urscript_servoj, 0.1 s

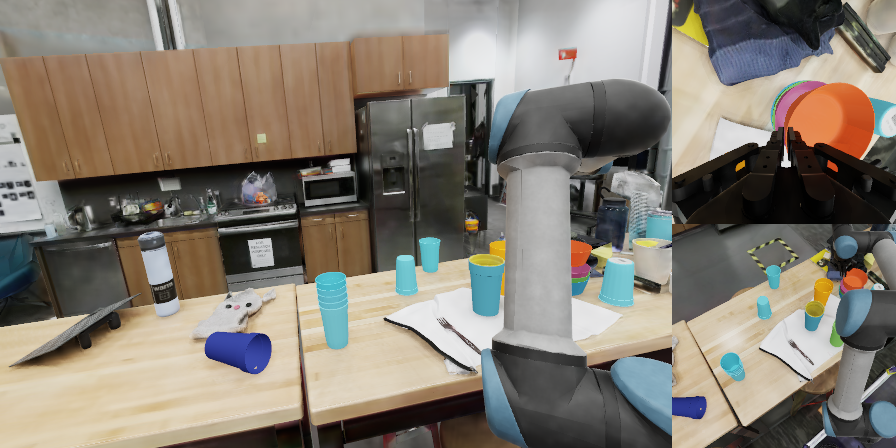R joints -222 -61 76 -100 -104 19, 546 -386 142, -23 -13 -96, -84 -48 26, 4. Camera -211 438 495, 94 -23 -24, -26 -96 -10
servoj([-3.8663, -1.0583, 1.3210, -1.7448, -1.8219, 0.3337])
rq_move(243)

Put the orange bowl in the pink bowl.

servoj([-3.8671, -1.0556, 1.3296, -1.7575, -1.8217, 0.3325])
rq_move(254)
